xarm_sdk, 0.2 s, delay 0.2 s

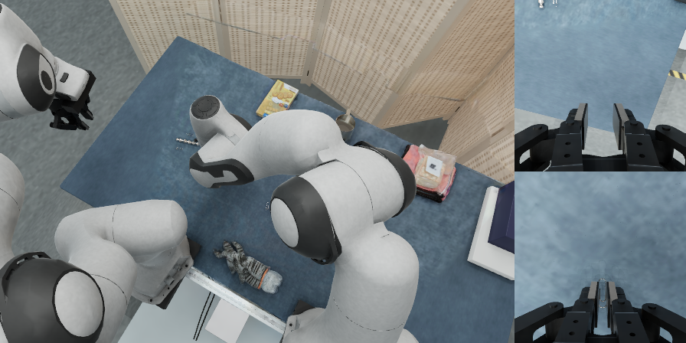R 324 248 46, 1 1 -100, -77 -64 -1, 7. L 179 519 312, 0 0 -100, -97 -25 0, 22. Camera 24 -47 1021, 31 16 -94, 46 -89 0
right.set_servo_cartesian([324.2, 248.2, 45.5, -179.2, 0.3, -50.3])
right.set_gripper_position(69)
left.set_servo_cartesian([178.7, 518.9, 312.3, 179.9, 0.3, -75.4])
left.set_gripper_position(220)

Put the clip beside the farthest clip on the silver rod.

right.set_servo_cartesian([319.6, 324.7, 54.7, -180.0, -0.1, -67.6])
right.set_gripper_position(1)
left.set_servo_cartesian([178.7, 518.7, 312.2, 179.9, 0.3, -75.4])
left.set_gripper_position(224)
